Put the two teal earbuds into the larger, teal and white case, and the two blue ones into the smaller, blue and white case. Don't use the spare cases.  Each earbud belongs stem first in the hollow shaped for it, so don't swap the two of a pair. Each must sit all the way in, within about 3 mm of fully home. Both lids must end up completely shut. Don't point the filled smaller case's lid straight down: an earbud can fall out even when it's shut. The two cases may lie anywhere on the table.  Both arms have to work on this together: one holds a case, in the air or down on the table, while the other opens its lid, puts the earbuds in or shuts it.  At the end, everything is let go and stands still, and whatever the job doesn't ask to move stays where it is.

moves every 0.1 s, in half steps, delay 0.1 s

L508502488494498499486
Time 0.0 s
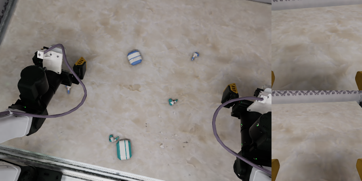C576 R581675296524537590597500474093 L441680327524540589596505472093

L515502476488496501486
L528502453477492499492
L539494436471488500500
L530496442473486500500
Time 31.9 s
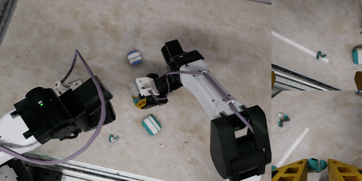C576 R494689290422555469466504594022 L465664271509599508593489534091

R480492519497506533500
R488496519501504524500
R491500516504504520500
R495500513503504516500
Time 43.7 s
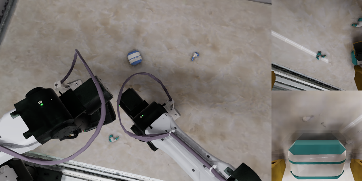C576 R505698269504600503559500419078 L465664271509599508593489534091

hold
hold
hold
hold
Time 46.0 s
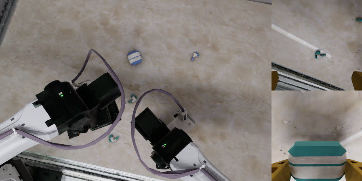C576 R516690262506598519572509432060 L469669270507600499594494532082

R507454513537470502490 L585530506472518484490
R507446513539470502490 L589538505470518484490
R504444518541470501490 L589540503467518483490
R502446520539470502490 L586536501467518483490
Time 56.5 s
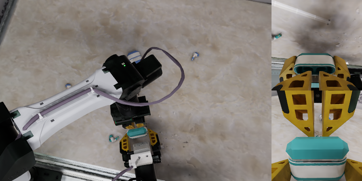C576 R496683266483520597598490519059 L496675267518589459598489517005

L503496479
L502504481495498505500
R498496502 L498512492497496507500
L491518516504492509500
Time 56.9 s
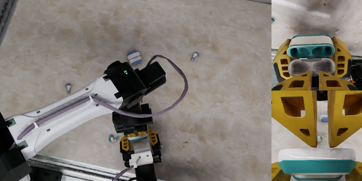C576 R497683266483520597598490519060 L498672261519587455598486514005

L490520521504490509500
L490520521504490509500
L490520521504492509500
L492518520504492509500
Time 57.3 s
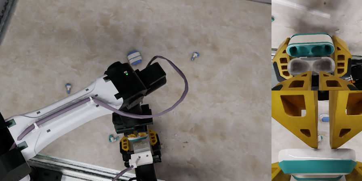C576 R496683266483520596598490520060 L498672261518587455598486514005

L492518520504492509500
L492518520504492509500
L492518520506494507500
L492518520506496507500
L492518520506496507500
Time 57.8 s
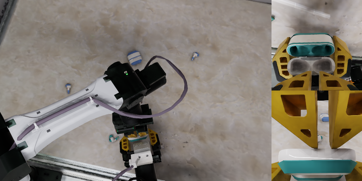C576 R496683266483520596598490520060 L498672261518587455598488516005

L494518518505498505500
L495516515505500505500
L495516513505500505500
L497514513505500505500
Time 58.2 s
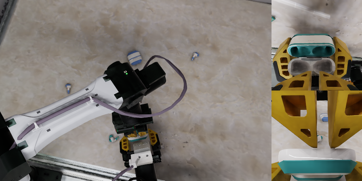C576 R496683266483520596598490520060 L497672261518587455598488517005

L496512511505500503500
L498512509505502503500
L498512509505502503500
L498512509505502503500
L498512509505502503500
L498512509505502503500
L498512509505502503500
L498512509505502503500
L498512509505502503500
L498512509505502503500
L498512509505502503500
L496508509505502503500
L496506511505502503500
L496500511505502503500
L494492511505502503500
L495486513505504503500
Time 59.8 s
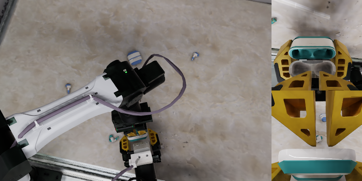C576 R496682266483519597598492518060 L497673262518588456598490518005

R505516495496496491490 L498470509
R505518495496496491490 L499474515506512499538
R505520495495496489490 L497480523509522496538
R504518489495490487490 L495490534513536495521
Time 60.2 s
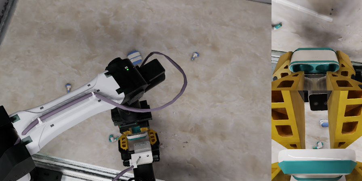C576 R495680267484516597598496517060 L496674264515589457598492517032

R501516485495486487490 L493496543515546495500
R492500475496472493490 L492506555521554493500
R482484465500460498490 L490514566525558492500
R468464458503448503490 L487514562523560493500
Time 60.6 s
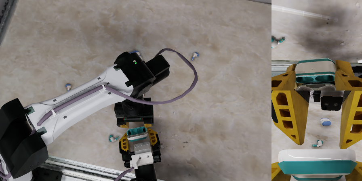C576 R496680266480517597597493521060 L496677269507591459600491498042

R459456454503440503490 L490506557521562493500
R457466452502434500490 L494496555521564491500
R457470452503432497490 L494492555521564491500
R458478460503432495490 L491492553521564491500
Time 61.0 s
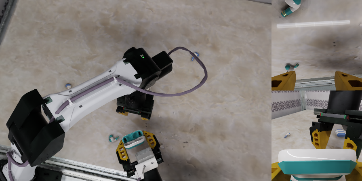C576 R492670262459509591591499542060 L495684277498594467595492471042

R459484462503430493490 L492494555521564493500
R461488470503430493490 L496492556521562493500
R463498471500432492490 L502492555519560492500
R466516469497442488490 L505486548516548490500
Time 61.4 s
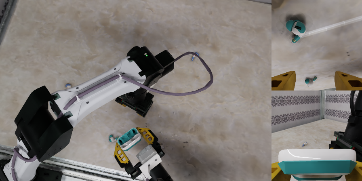C576 R489661262438502579579501562060 L492688283489596475584496446042

R467524471495446487490 L508482545516540488500
R470526474495452489490 L512480544516536488500
R474524483495458489490 L515482542514532489500
R472518486496462491490 L515482540514530489500
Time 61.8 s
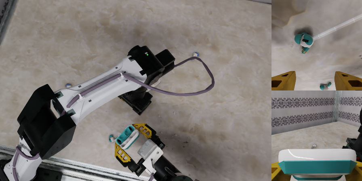C576 R487659263426500567567500574060 L491690286485597481573498432042

R472520484496466491490 L518480535511524487500
R476526485494468491490 L518478535511522487500
R479532488493470489490 L518478533511522487500
R482534492492472490490 L515478531512520489500
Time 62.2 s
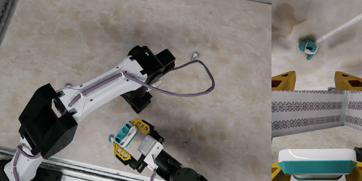C576 R486657264420497560560499580060 L491691289484598485566499425042

R483534487492476490490 L516478527510514490500
R484536481492480490490 L515478523508510490500
R483538479489482488490 L515476521506508490500
R486538483489484488490 L515476519506508490500
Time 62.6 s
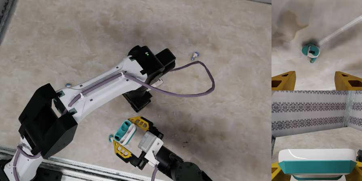C576 R486656265418497557557499582059 L491691290484598487563500422042

R486538483489486488490 L515476519506506490500
R489534486492488490490 L515476519506506490500
R492528492494492491490 L514476517506504490500
R495518495497496495490 L513478513505504493500
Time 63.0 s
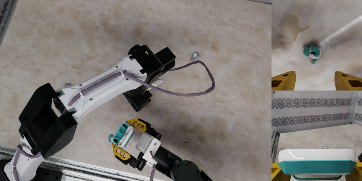C576 R484659263415501552552500585059 L492691291485598488561500421042

R500506498 L508484507503502495500
L505488503
L500492498
L500492498
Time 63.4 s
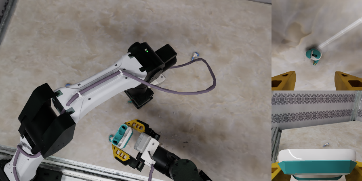C576 R484661262414504551551500586059 L493689293487599490560500420042

L500494498
L500494498
L500494498
L500494498
L500494498
L500494498
L500494498
L500494498
L498504500
L498516502500502500500
L499528504
L499538504
L499540504
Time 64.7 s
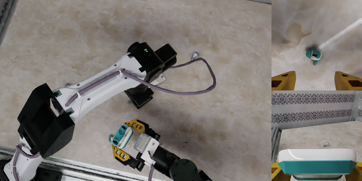C576 R484661262414504551551500586059 L493689293488599491560500420042

L497542505
L499542504
L497544505
L497548503
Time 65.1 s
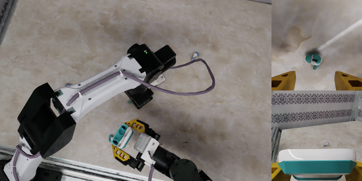C576 R484661262414504551551500586059 L493691293489599491560500420042

L497550503
L494546501
L494542501
L494540499
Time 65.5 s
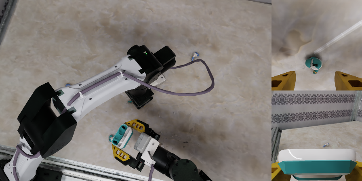C576 R484661262414504551551499586059 L494693293490599492560500420042

L494538499497502505500
L494538499497502505500
L492536500495502505500
L494530499
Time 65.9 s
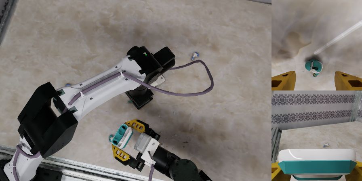C576 R484661262414503551551499586059 L494694293489599492560500420043

L496520499
L498508498
hold
hold
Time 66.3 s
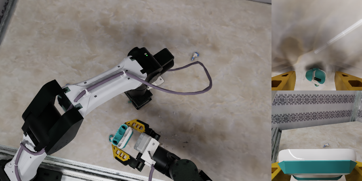C576 R484661262414503551551499586059 L493698294488599490559500420043

hold
L500498498500500500495
L500498498500500500495
L500498498500500500494
L500498498500500500494
L500498498500500500494
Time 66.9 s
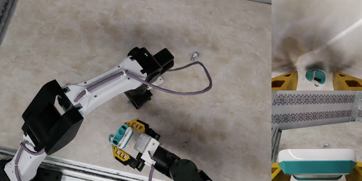C576 R484661262414503551551499586059 L493698294488599490559500420036

L502498500500500500494
L502498500500500500494
L502498500500500500494
L502498500500500500494
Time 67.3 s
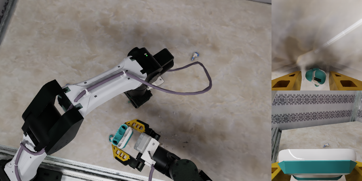C576 R484661262414503551551499586059 L493698293487599490559500420028

L502498500500500500494
L502498500500500500494
L502498500500500500494
L502498500500500500495
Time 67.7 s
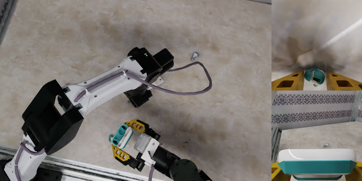C576 R484661262414503551551499586059 L493698293487599490559500420022

L502498500500500500495
L500490500500500500507
L500480502
L498460498501502494500
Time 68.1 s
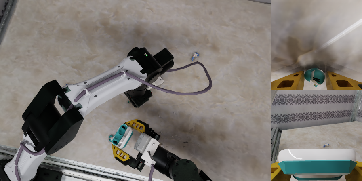C576 R484661262414503551551499586059 L493698293487599490559500420022

L495440495499506488500
L489418488499512476500
L484396481500518465500
L485386479498522453500
